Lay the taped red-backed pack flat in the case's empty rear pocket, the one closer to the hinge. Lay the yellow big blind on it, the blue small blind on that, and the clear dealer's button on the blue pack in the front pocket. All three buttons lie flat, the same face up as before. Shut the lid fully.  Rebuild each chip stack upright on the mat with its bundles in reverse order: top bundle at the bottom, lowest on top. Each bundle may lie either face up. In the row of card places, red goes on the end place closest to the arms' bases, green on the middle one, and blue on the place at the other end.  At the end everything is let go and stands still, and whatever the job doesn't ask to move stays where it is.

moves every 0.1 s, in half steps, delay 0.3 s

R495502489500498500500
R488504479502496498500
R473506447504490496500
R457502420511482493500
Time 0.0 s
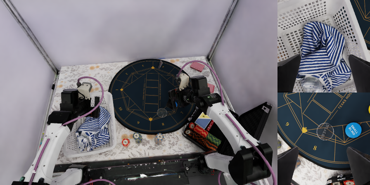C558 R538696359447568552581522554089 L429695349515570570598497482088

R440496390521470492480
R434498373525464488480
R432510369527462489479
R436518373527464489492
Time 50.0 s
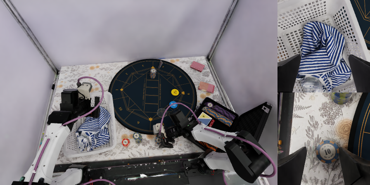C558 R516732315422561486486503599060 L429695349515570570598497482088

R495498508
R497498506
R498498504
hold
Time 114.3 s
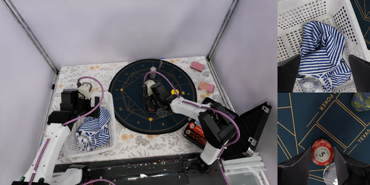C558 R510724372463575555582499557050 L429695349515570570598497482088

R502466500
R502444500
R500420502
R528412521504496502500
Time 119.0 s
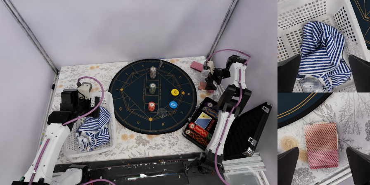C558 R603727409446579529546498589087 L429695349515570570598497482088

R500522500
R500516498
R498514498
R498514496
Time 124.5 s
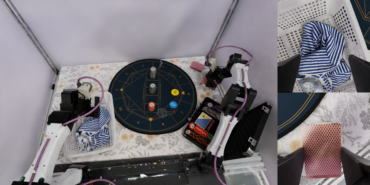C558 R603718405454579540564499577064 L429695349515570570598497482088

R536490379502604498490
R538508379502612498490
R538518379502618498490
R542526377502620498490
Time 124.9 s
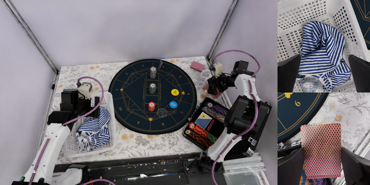C558 R601709384469580552585498553064 L429695349515570570598497482088

R542532371502622500490
R544542359500624500490
R543552347498624500490
R540564355496608500490
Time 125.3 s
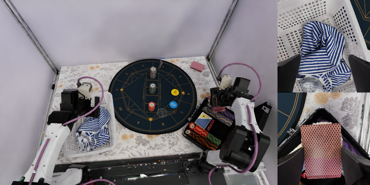C558 R602708365496580560599496512064 L429695349515570570598497482088

R537574365494592501490
R531580403490566503490
R524580436488544503490
R517562467488526503490
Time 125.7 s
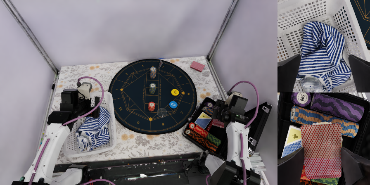C558 R605711340531577556590496456064 L429695349515570570598497482088

R516544483492516501490
R517530492494512499490
R517524494494510497490
R517526494494510497490
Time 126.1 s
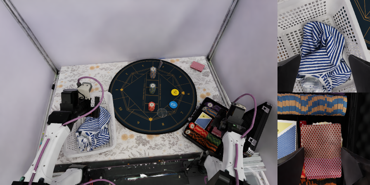C558 R606718331539579547580496440064 L429695349515570570598497482088

R517526492494510497490
R513524493494508497490
R509516495496506500490
R506504501
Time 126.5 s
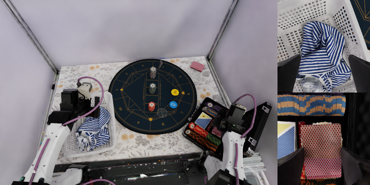C558 R607719331540579546579496438064 L429695349515570570598497482088

hold
hold
hold
hold
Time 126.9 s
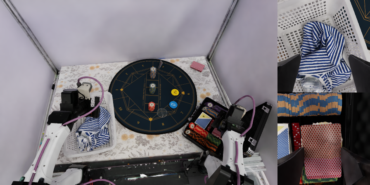C558 R608721330542580543576494436064 L429695349515570570598497482088

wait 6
R502500502
R507500507498502500490
R507500507
R507494509
R507486511504500496490
R507484511506500497490
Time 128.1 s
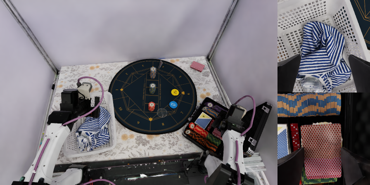C558 R609722330542580542576494435064 L429695349515570570598497482088

R507484511506500497490
R507484511506500497490
R507484511506500497490
R507486511506500497490
R505486509504500496490
R503488506
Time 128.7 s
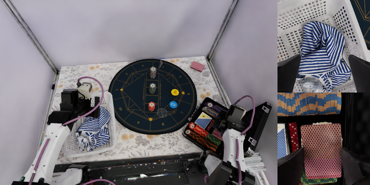C558 R609723329541581541576494435064 L429695349515570570598497482088

R502492504
hold
hold
hold
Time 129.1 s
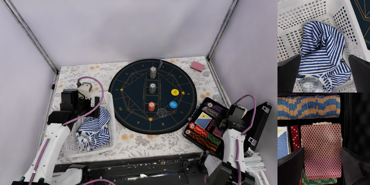C558 R610722330543580543576494435064 L429695349515570570598497482088

R500512500
R500522500
R500532500
R498546496
R495558489
R495564487494500503490
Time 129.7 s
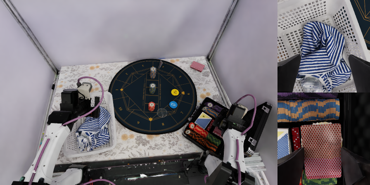C558 R610721331544579544576494435064 L429695349515570570598497482088

R497558492
R496552496
R497540494
R495534489
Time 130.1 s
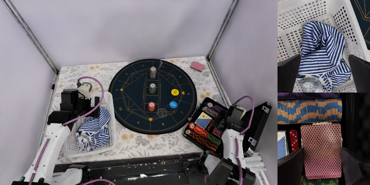C558 R611726332544579544575494435064 L429695349515570570598497482088

R493532487
R493532487
R493532487496498504490
R493532487496498504490
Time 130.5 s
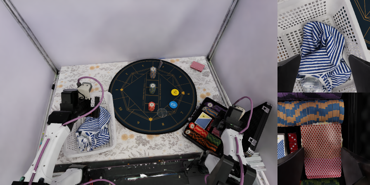C558 R611727333544578544575495435064 L429695349515570570598497482088

R493532487496498504490
R493532487496500504490
R493532487496500504490
R493532487496498504490
R493532487496498504490
R493532487496498504490
R493532487496500504490
R491522487496500504490
R489510485494500503490
R490492483494500503490
R488474481494500503490
R490466481496500504490
R490466483
R488488481491500505490
R486506479489500507490
R488514481489500507490
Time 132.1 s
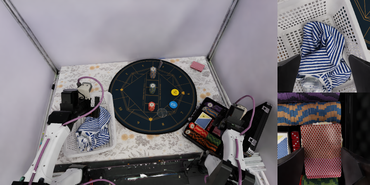C558 R611722333545577546575495434064 L429695349515570570598497482088

R490514483491500505490
R491512487494500503490
R493510489494500503490
R495510491496500504490
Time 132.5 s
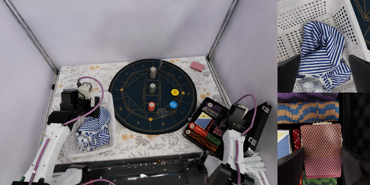C558 R610720331544578545575495435064 L429695349515570570598497482088

R497508492
R496506496
R496504498
R498504500
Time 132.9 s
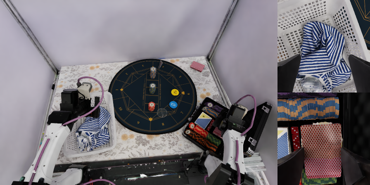C558 R610721330544579543575494435064 L429695349515570570598497482088

hold
hold
hold
hold
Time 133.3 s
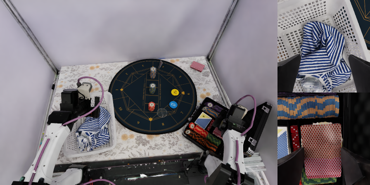C558 R610721330543579543575494435064 L429695349515570570598497482088

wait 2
R498506500500504500490
R498510500500506500490
R498522498500506500490
R500532496
R502538496
R504536498
R510532505
R513528509
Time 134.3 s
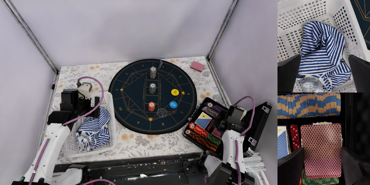C558 R609724330543580542574495433064 L429695349515570570598497482088

R515524511
R513524509
R511514509
R509506507
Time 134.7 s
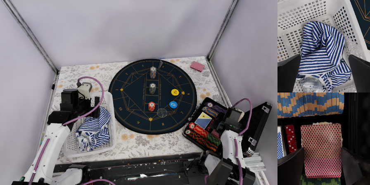C558 R609729330542581541574495433064 L429695349515570570598497482088

R508502503
R506502501
R506504499
R504504496
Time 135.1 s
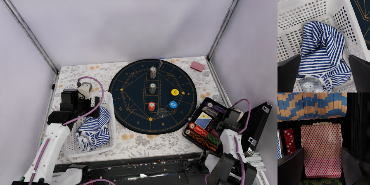C558 R609731331543580542574495433064 L429695349515570570598497482088

R504504496
R502502496
hold
hold
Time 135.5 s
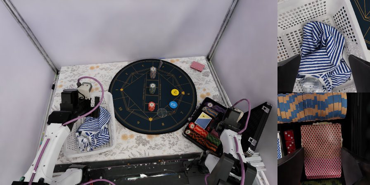C558 R610731331543580542574495433064 L429695349515570570598497482088

hold
hold
hold
R500500500500500500514
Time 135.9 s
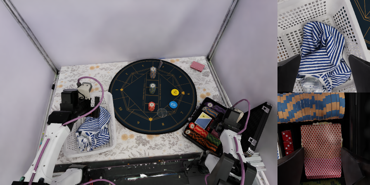C558 R610731331544579541573494432064 L429695349515570570598497482088

R500500500500500500509
R500500500500500500508
R496500502
R494482501
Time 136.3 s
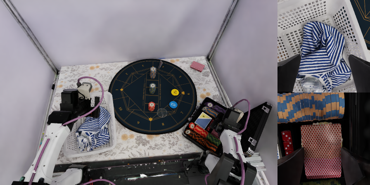C558 R611731331545579541573493432069 L429695349515570570598497482088

R494464501
R494440501
R498416504
R475420532500492504500
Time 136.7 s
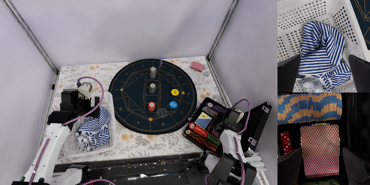C558 R611731330546579541573493432073 L429695349515570570598497482088

R449436551495484506500
R412464584491472509500
R396480603491466509500
R392488616493460507500
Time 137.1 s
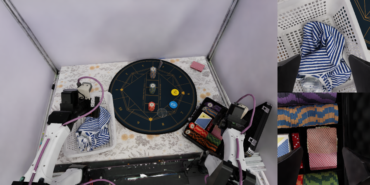C558 R611721333547577544573494432073 L429695349515570570598497482088

R394488624498456504500
R397484637502450504500
R391482648506444505500
R387486652506438505500
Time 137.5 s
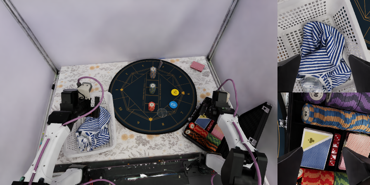C558 R593719350530582549589495455073 L429695349515570570598497482088

R381490651506434505500
R379496649504436504500
R379500647504438504500
R391508628504448504500
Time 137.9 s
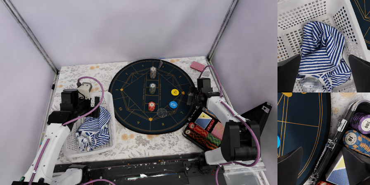C558 R577720371514584553598496480073 L429695349515570570598497482088

R405514609504456504500
R437520566502470502500
R462522541502480502500
R480512518502488500500
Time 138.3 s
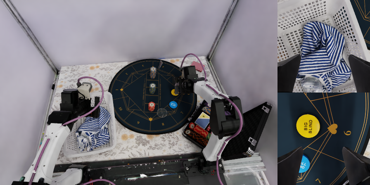C558 R560723393498584555600498507073 L429695349515570570598497482088

R487500515504492500500
R489494513504494500500
R489494511502494502500
R489494509502494502500
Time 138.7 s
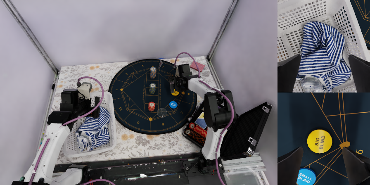C558 R555727399493584554599499515073 L429695349515570570598497482088

R489496509502494500500
R491494507
R493494507
R495494506
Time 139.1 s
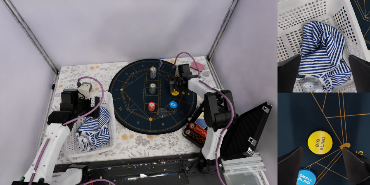C558 R554727399493584554599499515073 L429695349515570570598497482088

R498496504
hold
hold
hold
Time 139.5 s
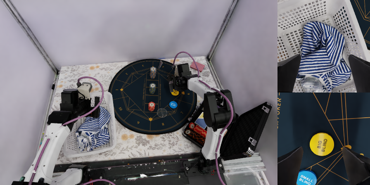C558 R553727400492583555598499517073 L429695349515570570598497482088

R498516502
R496534504
R498544504
R498548500
R503536494
R503526488
R503520486
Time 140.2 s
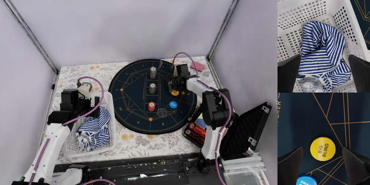C558 R552729402491583555598499518073 L429695349515570570598497482088

R504520484
R506520482
R506520480
R504518482
